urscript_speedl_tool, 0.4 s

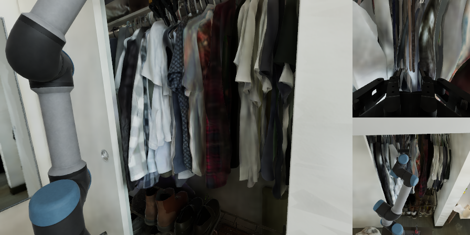R -6 -277 784, 36 77 53, 82 1 -57, 30. Camera 494, -1 18 98, 100 6 0

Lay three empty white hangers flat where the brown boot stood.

speedl(in_tool([-0.002, -0.002, 0.055, 0.00, 0.00, 0.00]), a=5)
rq_move(163)
